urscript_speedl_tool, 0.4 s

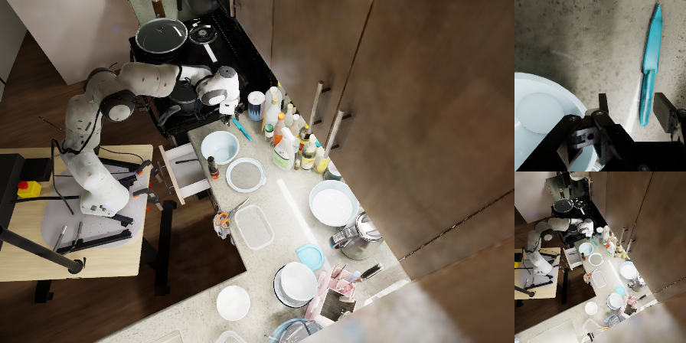R -119 1317 984, -1 100 4, 79 -2 61, 50. Camera 1432, 0 88 47, 100 0 0

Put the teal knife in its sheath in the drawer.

speedl(in_tool([-0.015, 0.036, 0.052, 0.01, 0.00, -0.02]), a=5)
rq_move(112)
